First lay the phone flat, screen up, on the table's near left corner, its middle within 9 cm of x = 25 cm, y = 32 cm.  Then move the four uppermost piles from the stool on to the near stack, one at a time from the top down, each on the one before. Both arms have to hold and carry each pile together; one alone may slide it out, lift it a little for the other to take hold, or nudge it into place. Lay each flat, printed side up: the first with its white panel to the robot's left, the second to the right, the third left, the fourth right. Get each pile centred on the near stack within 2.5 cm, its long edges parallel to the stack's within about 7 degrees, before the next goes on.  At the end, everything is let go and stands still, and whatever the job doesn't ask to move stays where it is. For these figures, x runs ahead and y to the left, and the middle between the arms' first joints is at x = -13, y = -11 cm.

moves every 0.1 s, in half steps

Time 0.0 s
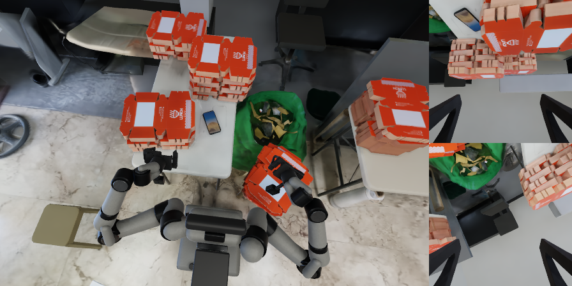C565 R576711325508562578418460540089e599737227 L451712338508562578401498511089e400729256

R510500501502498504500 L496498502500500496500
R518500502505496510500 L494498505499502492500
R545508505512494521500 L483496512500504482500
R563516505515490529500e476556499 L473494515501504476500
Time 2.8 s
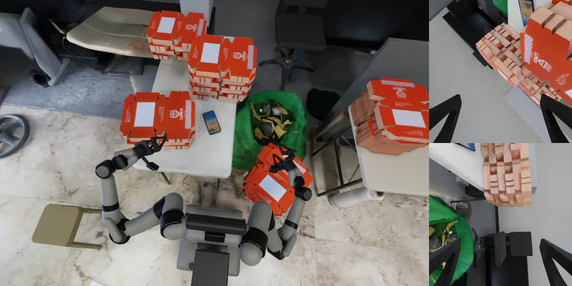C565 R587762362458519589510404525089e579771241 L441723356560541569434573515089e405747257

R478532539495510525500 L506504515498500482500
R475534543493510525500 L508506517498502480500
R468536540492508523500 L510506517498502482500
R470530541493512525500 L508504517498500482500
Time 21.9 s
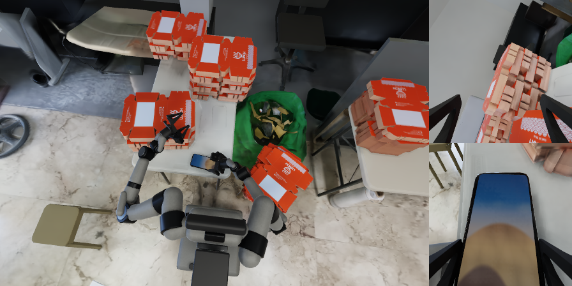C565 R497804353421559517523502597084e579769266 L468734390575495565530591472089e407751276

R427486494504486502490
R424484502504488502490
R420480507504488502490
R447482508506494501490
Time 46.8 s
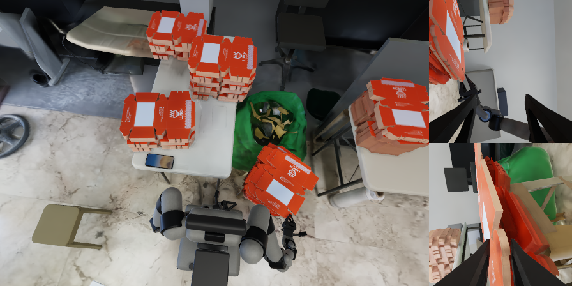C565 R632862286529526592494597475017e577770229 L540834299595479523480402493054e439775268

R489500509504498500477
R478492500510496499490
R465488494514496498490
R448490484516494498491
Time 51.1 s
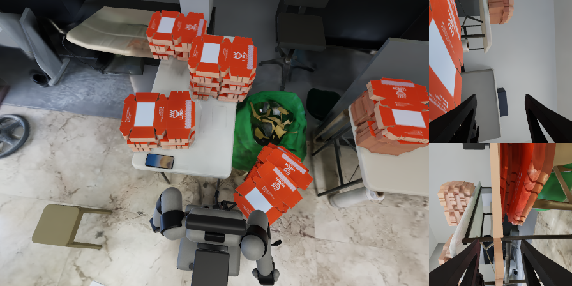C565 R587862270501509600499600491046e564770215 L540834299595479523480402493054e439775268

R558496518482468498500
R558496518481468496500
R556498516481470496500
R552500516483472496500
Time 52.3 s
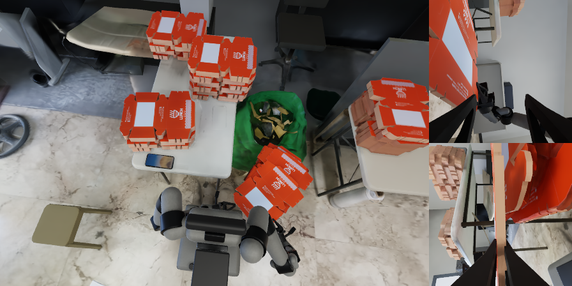C565 R600857279471515595506599486007e582766226 L540840297597487518487401494054e439775269

R497482512516512500494 L514538482500516518500
R493496529517526504495 L517528486502514516500
R486500540517536508495 L519520486503512512500
R485500544515538508495 L519518488503510510500
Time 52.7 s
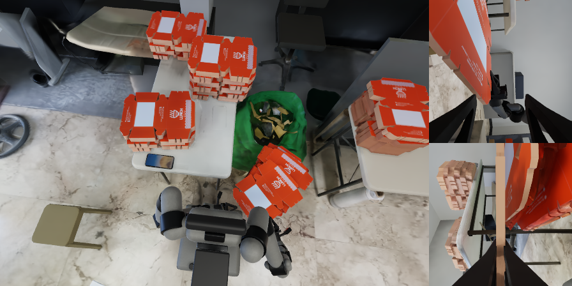C565 R595857283485506599501600494006e575769223 L543847294600499508499400494054e442775273

R484494542517536508495 L521518488503510510500
R480490534517530508495 L523516487503510510500
R485488526515522506495 L519510492503508508500
R492486521513520505495 L517506492503506506500
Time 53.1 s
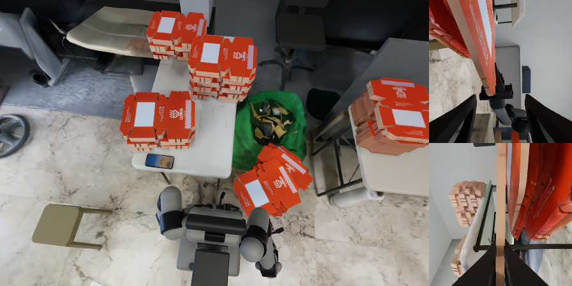C565 R589857287502498600494600502006e566773221 L546850293600505502505400492054e445776274

R494484521510518503495 L515506492503506506500
R494484519510516503495 L515506492502506504500
R498486514510514503495 L513504495502506504500
R503486512508512503495 L511502495
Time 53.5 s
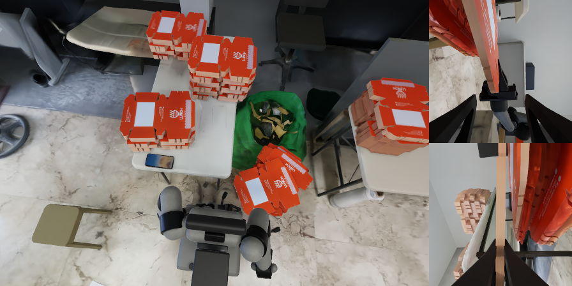C565 R586857290510495599491599506006e561774220 L549851292600508499508401490054e447776275

R503486510508510501495 L510502495e505504493
R501488510506510501495 L509502493500504502500
R499486510508510501495 L510502497500502504500
R499486510508510503495e496500496 L514500496
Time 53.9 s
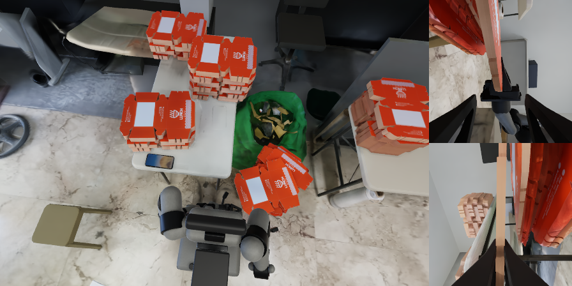C565 R585856291515493599490599509006e559774220 L550852292599510498510401489054e448776275

R501488508506508501495e502498498 L510498497
R505488506506504501495 L506498497
R508488503 L502502496
R511488505 L501502494
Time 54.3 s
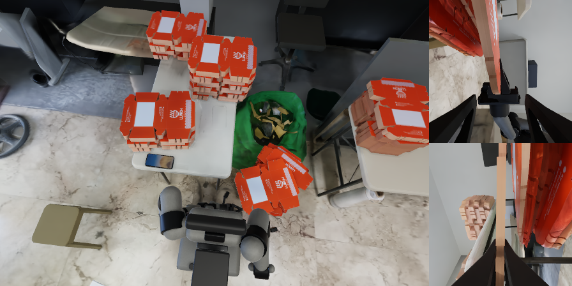C565 R584856291517492598490599510006e559774219 L551851292600510497509401488054e448776275

R509490505 L501502494
R509488505 L502500496
R509490505 L502500496
R507490505
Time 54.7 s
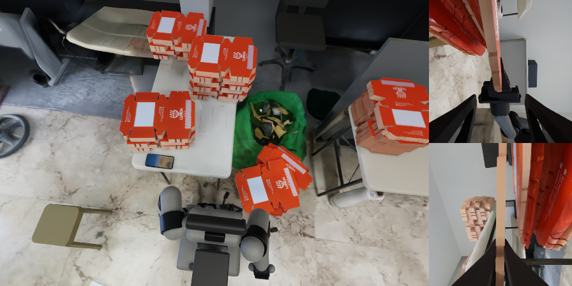C565 R585856291518492598490599510006e559774219 L551851291600510497509401489054e449776275

R503492506
R502494504
R502496504
R502498502
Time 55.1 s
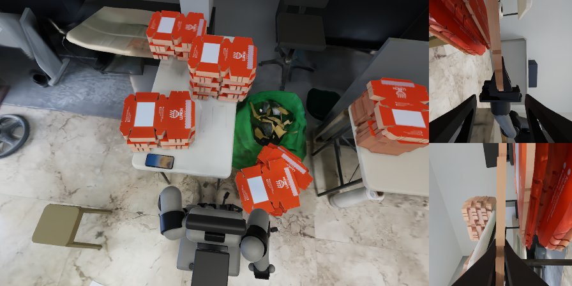C565 R585855291518490598490599512006e559774219 L551851291599510497509401489054e448776275

R500498502
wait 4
L500494496496500502500
L499486494490500505500
L519492494492500503500
L534506496
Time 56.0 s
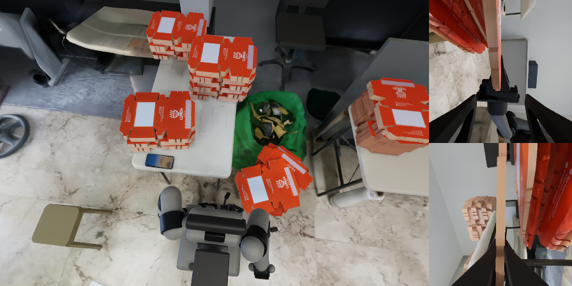C565 R585855292518490598490599512006e559774219 L552850290599512497512401493054e448776275

L532506501498500500500
L531500505
L523504508
L521504504
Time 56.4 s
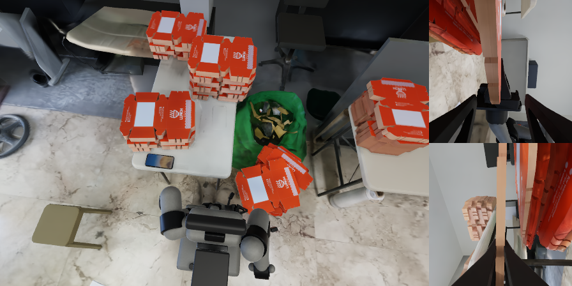C565 R585855292518490598490599512006e559774219 L559851290599512496512401493054e454778275

L520502502
L514504502
L510502503
L510502503
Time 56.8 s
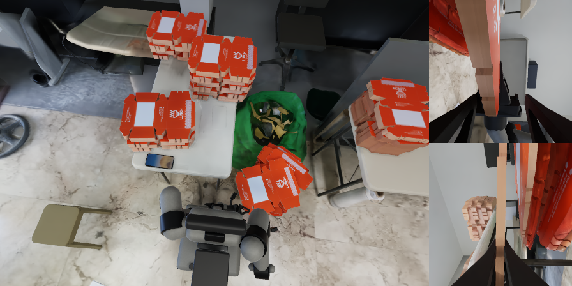C565 R585855292518490598490599512006e559774219 L562851290599512496511401494054e457778276

L510504503
L506506503500500500460
L500508504500500500460
L498506504500500500461
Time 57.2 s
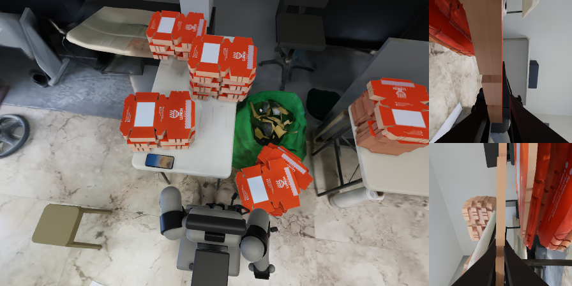C565 R585855292518490598490599512006e559774219 L564852289599513496512401494019e459778276

L498500504500500500481
L498498504500500498495
L498498504500500498495
L498498504500500498495
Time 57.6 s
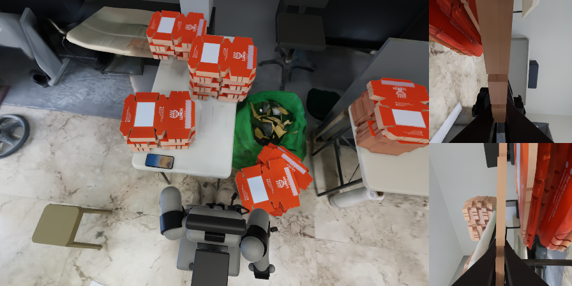C565 R585855292518490598489599512006e559774219 L564852289599513496512401494006e459778276

hold
R503494508500496500495 L503492510502498500495
R506488515500492498495 L506486515
R512474533502482498495 L512470535504494500495
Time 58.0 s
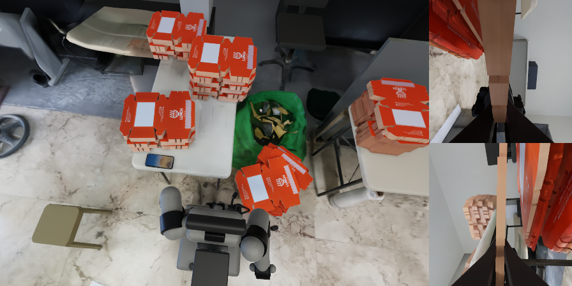C565 R585853294515489598489599513006e561773219 L564851291599512497512401494006e458778276

R515464545502472498495 L516460551506494501495
R520448558504464498495 L519446566508492501495
R521440562504460496495 L521436578510490501495
R518432558504458496495 L518430574510488501495
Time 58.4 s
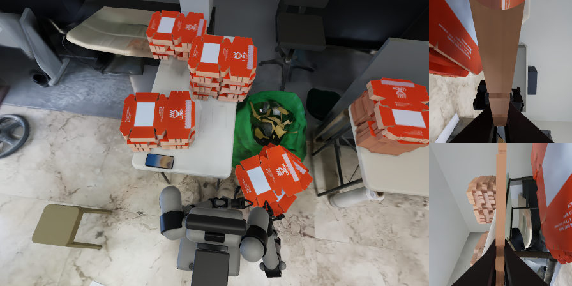C565 R590841307492484598487598514006e572770222 L569839301599511502512401491006e456777277

R516430553502458496495 L516426573508486501495
R511424549497460494495 L511420567506484501495e483500490
R507420547497460494495 L507416564506484499495e484502486
R501414544499460494495 L501412562504482498495
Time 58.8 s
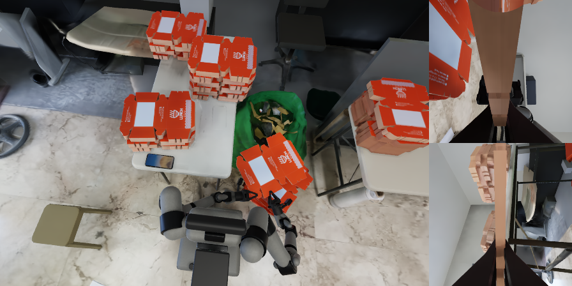C565 R592826318468483593487598513006e584763225 L573824310599510509511401489006e453777276

R495414543497460492495 L494412559502482500495
R485412546499462492495 L483408564502482498495
R477410549501464492495 L475408567504482498495
R463416546501466492495 L459412567504486498495
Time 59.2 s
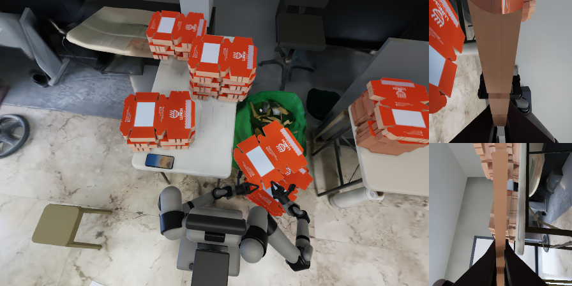C565 R589804329442484580489599512006e595755231 L570803320598508519510401490006e448776275

R453418547501468492495 L447414568504488498495
R436428543501472492495e510494521 L429422568506490499495e451484507
R426434540503476492495e504502518 L416432563508494499495e442478506
R427456528502484496495 L417452553506496501495
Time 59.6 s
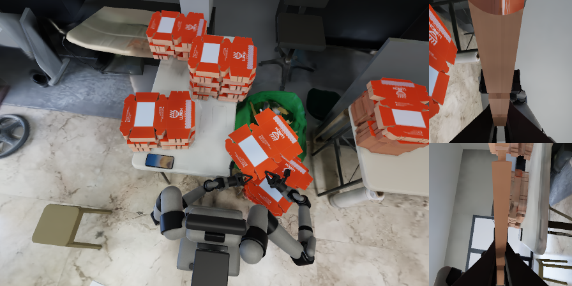C565 R577790338428485568492599513006e599752235 L559789329597505522507401489006e439774276

R433476517500488498495 L424468544504496502495
R437484513500490500495 L426478540504496504495
R459490509500494500495 L449484534504496504495
R459486509502496500495 L450482536506496503495
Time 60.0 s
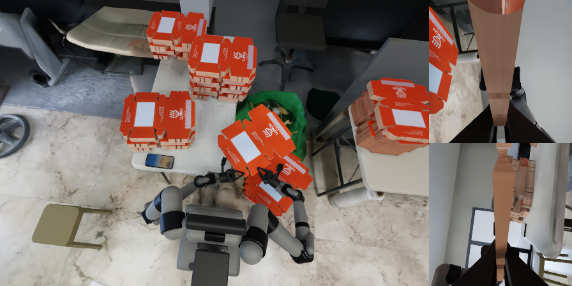C565 R565785341423485562492599514006e599753237 L547784333598505521508401488006e429769277

R445486510500494500495 L436478537506498503495
R431480514502492502495 L422476541506498503495
R457486509e488516503 L447482534506496503495
R459484509e484520502 L449480534506498503495
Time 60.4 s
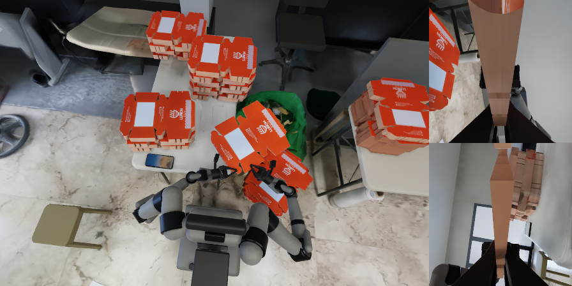C565 R554781344421484559492598516006e597755239 L536780336598505519508401487006e420762278

R445482510500498500495 L438474537506498503495
R433474513504496502495 L426468540509498505495
R458484507 L449476534507496505495
R458484507 L451476533506498503495
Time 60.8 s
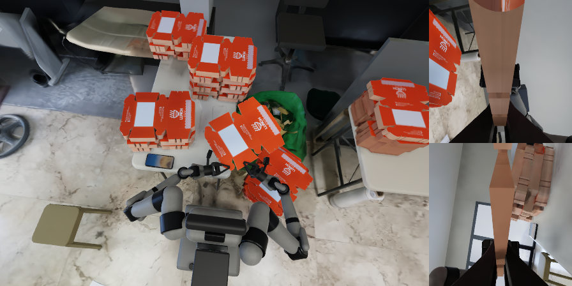C565 R544776347420482557491598518006e595758240 L526776339598506517509402485006e412753280

R445482510500498502495 L440470537506498503495
R435470515 L428462542509498505495
R459480509502496502495 L451472533507496505495
R459484509 L451474533507496505495
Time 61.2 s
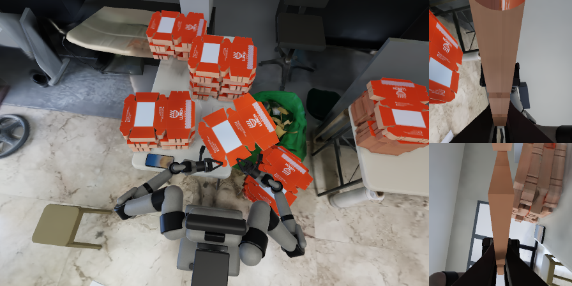C565 R534771350420480556489597519006e593760243 L516770343599507515510402483006e406743281

R445482512500498502495 L440470537505496506495
R433474515e472530517 L428466542507498505495e466412516
R459484509 L452476535506496503495e477434515
R455488511 L450480536504496504495
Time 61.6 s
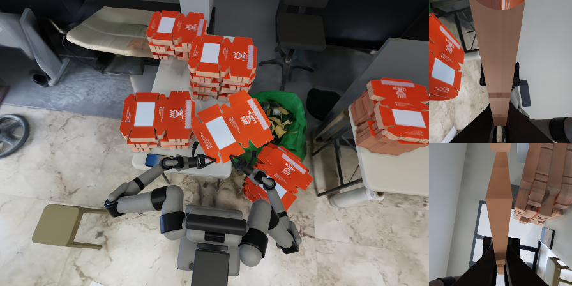C565 R524767353420478556487597520006e590764246 L506766346599508514511402482006e401731283

R439490515 L436480539502494504495
R428482518500500500495 L422474543504496504495
R453486511 L447480534504496502495
R453492509498500498495 L447486534502494502495
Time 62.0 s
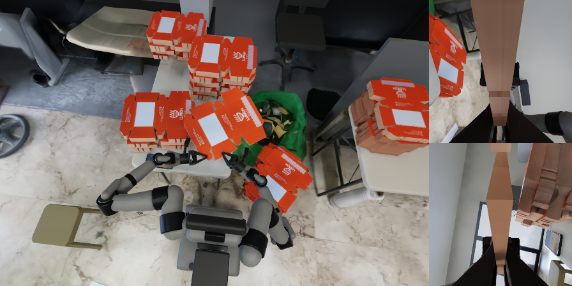C565 R514764356421478557487597520006e586767250 L496763349599509514512402482006e398721283

R437496513 L434488537500492500495
R426492518496500498495 L420486543500492502495
R451496509 L445488534502492502495
R451494509 L445488534502492502495
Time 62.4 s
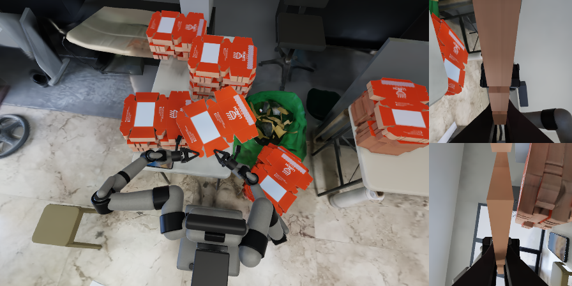C565 R503763359421480558487598517006e580771255 L485762353598509515511402485006e398712284

R437492513498498498495 L432484538502492500495
R423490514496498498495 L420482543502490500495
R451490509 L446484536504492502495
R450488505498500500495 L445480534504492502495
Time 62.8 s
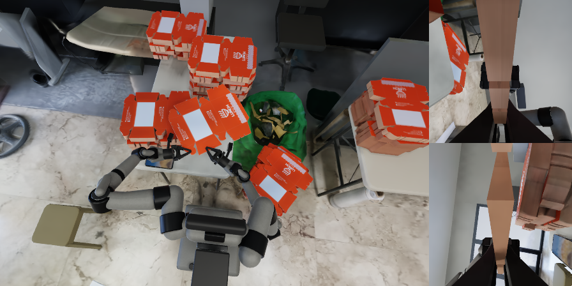C565 R491762362421481558488598515006e573774261 L473760356598509517511401487006e398706284

R436486507 L432478538504490502495
R423484510496498500495 L418476539502488504495
R448486506 L443478534504490504495
R446486504 L441478535504490502495
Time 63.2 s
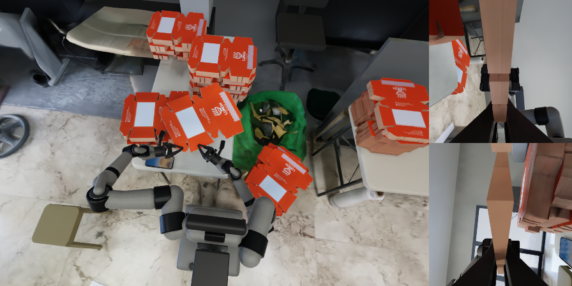C565 R481759365421482559487598513006e566776265 L463758359598509519511401489006e398701284

R432484505498500498495e471500531 L428476538504488502495
R420480507e462498538 L416472541504486502495
R450482501 L445474534508490503495
R448482504500498500495 L443474534508488503495
